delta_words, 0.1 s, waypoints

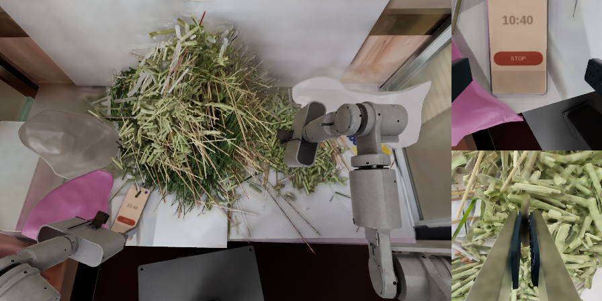R 163 684 280, -14 96 25, 28 -20 94, 6. L -341 701 35, 10 96 28, 95 0 -31, 94. Base. Camera 776, -3 94 35, 100 3 0

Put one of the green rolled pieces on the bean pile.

R right 9 up 9 away 47 tipaway 1 cw 17 tipleft 9 close 6 L away 1 tipaway 0 B500500500
